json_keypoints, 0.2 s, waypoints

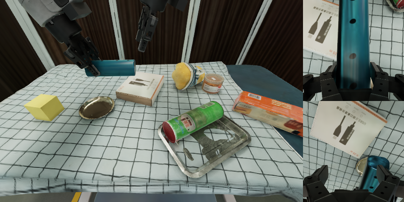R 530 69 229, 3 38 -93, -96 -24 -12, 76. L 463 212 168, 5 -42 -91, -99 -10 -1, 49. Camera 86 -2 340, 77 6 -64, 7 -100 -2
{"right": {"points": [526.8, 23.7, 340.3, 576.2, 80.7, 235.3, 483.5, 57.6, 223.3]}, "left": {"points": [457.1, 261.9, 276.7, 429.1, 208.4, 167.5, 497.4, 215.3, 168.2]}}

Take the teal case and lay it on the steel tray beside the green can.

{"right": {"points": [484.3, 33.7, 352.0, 527.1, 89.1, 243.4, 431.6, 80.1, 243.5]}, "left": {"points": [458.1, 262.5, 274.4, 448.9, 210.4, 165.8, 477.4, 213.1, 165.8]}}
